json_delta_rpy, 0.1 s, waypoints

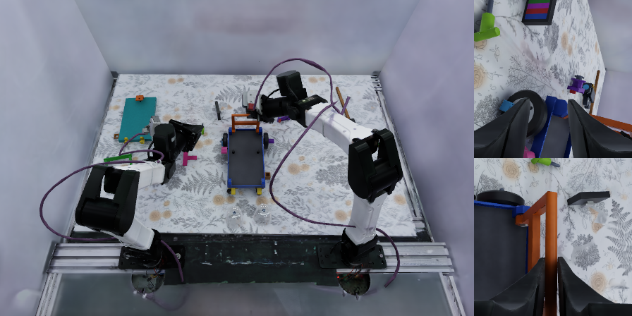R 419 1 168, 23 85 -48, 90 0 44, 9. L 400 179 110, 90 -23 -36, 27 -36 90, 29. Camera -194 36 937, 50 1 -86, 0 -100 -1

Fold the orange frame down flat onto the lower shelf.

{"right": {"position": {"x": -18.9, "y": -1.4, "z": -4.5}, "rotation": {"roll": -0.3, "pitch": -17.9, "yaw": -1.8}, "grip": 0.00}, "left": {"position": {"x": 7.3, "y": 25.0, "z": -6.5}, "rotation": {"roll": 19.0, "pitch": 0.6, "yaw": -5.8}}}
